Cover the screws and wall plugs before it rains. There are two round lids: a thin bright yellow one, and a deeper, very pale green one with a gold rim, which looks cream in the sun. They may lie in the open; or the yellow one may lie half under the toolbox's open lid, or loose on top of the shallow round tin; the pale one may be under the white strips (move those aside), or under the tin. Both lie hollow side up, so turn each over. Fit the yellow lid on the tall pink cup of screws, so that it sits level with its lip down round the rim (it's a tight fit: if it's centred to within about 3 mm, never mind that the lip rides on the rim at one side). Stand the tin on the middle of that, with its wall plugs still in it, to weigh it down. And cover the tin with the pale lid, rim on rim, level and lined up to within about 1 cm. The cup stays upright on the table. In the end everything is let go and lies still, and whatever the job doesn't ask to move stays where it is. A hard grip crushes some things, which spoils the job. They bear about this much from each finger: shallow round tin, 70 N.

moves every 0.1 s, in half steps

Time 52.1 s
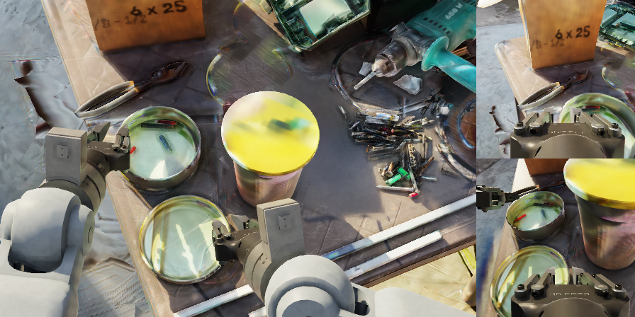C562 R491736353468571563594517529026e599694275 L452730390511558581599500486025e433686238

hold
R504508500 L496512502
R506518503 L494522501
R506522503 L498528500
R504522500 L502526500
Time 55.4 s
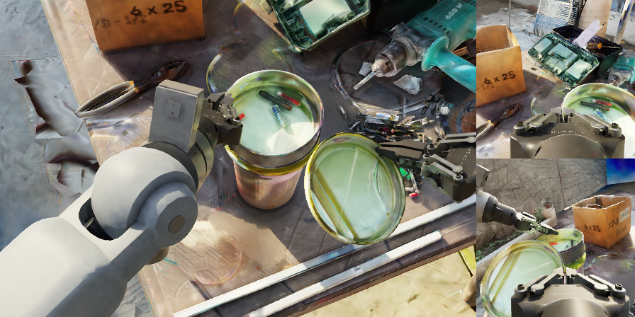C562 R539689356415534541549520585004e652603279 L494695380525558578595500470006e414654254

R535482535508492503497 L500494502
R529484533508496503497 L504498498e489466511
R522480524506492505497 L504496500e487456513
R523482528506494503497 L498494502
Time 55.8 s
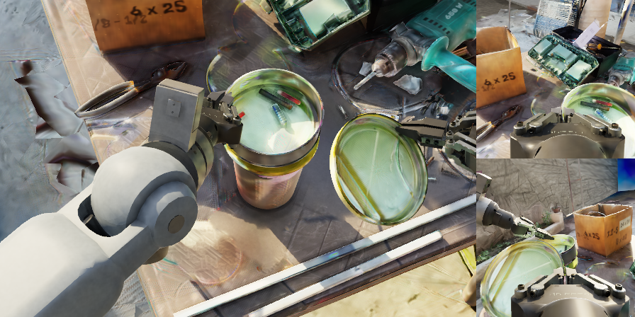C562 R544686361413531538544518588004e653603279 L494695380525558578595500469006e412650256

R520484524504496502497
R514488517504496502497
R513490515 Le489458513
R511490513502496502497 Le489452513
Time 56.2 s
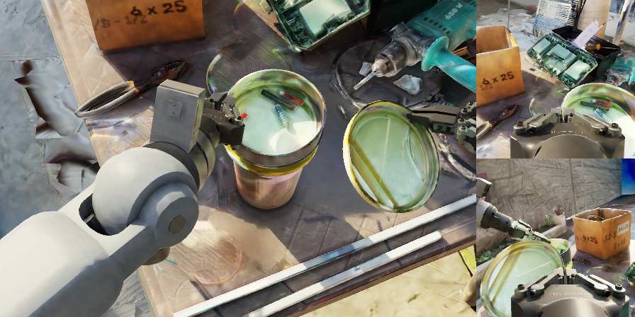C562 R548684364411529535541516590004e653605279 L495694380526558578595499469006e411647257

R509488511 L496498502
R511490515504498502497
R509492511
R505494509 Le493472507
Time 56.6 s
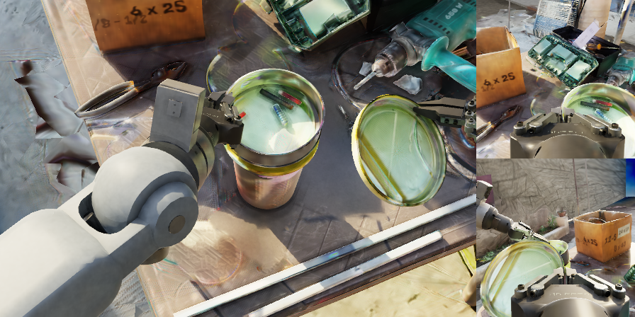C562 R550683366410528534539516591004e653606279 L495695379525558578595500469006e411645257

R501494506 Le495472508
R500494502 L496498502
R500496502
hold
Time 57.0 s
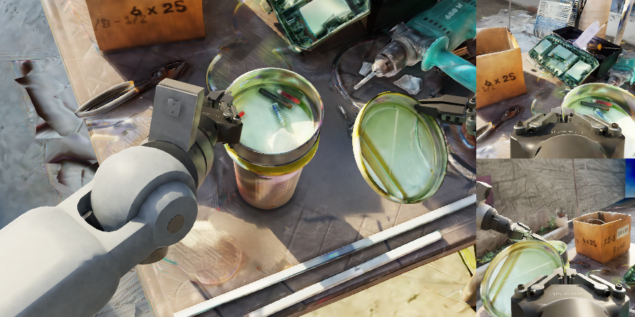C562 R550682366410527535539515591004e653606279 L494694380525558578595500469006e410642258

hold
hold
hold
hold
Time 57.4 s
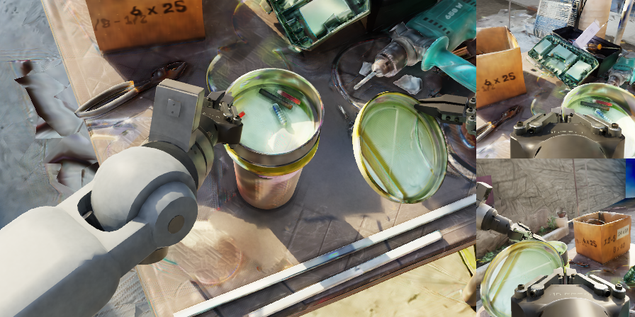C562 R550682366410527534539515591004e653606279 L494694380525558578595500469006e411642258

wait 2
L502504502501500508496
L502510504502500516496
L506510503501502510496
L502510502e503482510
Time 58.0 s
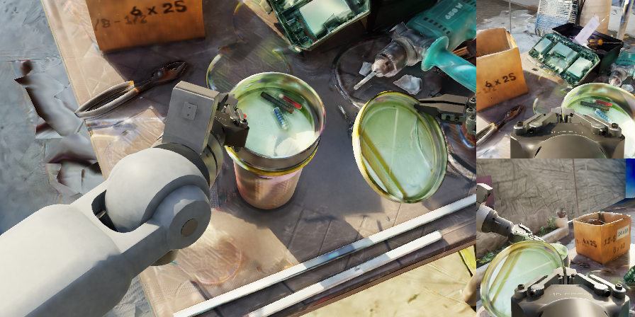C562 R550682366410527534539515591004e653606279 L495696380522558578595506469006e412641260

L496506504e499478510
L498504502
L500502502500500502522
L500504500500500502522
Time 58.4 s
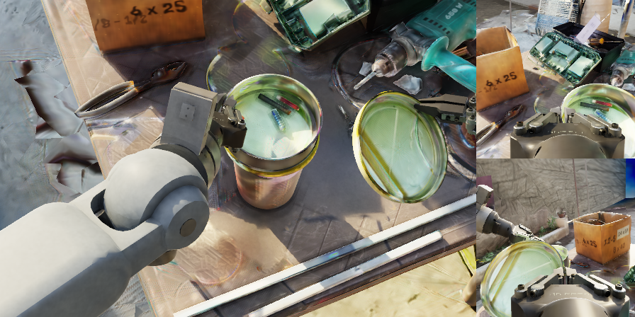C562 R550682366410527534539515591004e653606279 L494697380522559578595506469015e411638261

L500502502500500500518
L500502500500500500505e502490504
L500482500e497480506
L500464500
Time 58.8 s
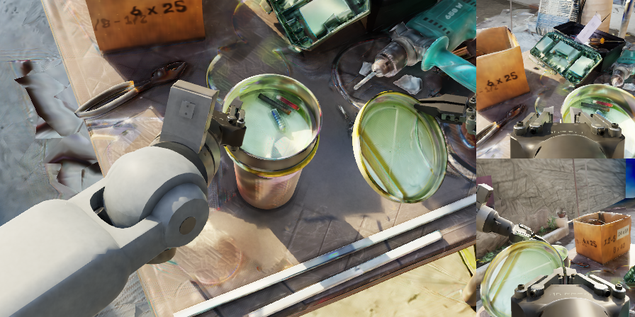C562 R550682366410527534539515591004e653606279 L494695380521559578595506469026e411637260

L497462488503498484506
L490472475503496468506
L485488464502494462505
L491484465504496460500
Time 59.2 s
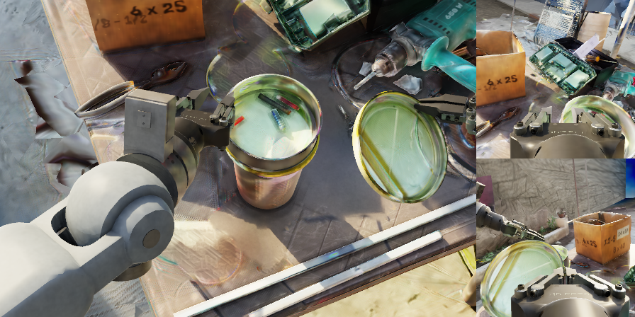C562 R550682366410527534539515591004e653606279 L492689376531551580595487472032e405638252

L493484463504496460500
L489486465502494462500
R481494508 L495484463504496462500
R464488519 L495482463504496462500
